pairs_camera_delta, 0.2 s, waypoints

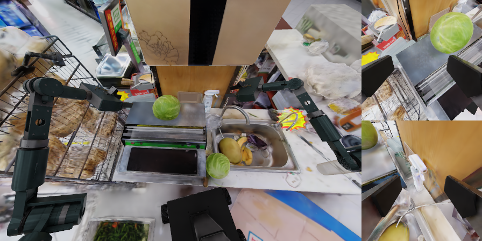R 296 -174 718, -64 -7 76, 56 -72 40, 64. L -278 -95 583, 40 -2 92, 79 52 -33, 79. Base. Camera 806, -3 -51 -86

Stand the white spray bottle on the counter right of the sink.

R: position x=-35 y=-4 z=+11 rotation rx=+0.2 ry=-1.1 rz=-0.5 | L: position x=+0 y=+0 z=+0 rotation rx=+0.0 ry=+0.1 rz=+0.1 grip=+1 | base forward=+0 left=+0 turn_left=+0.1
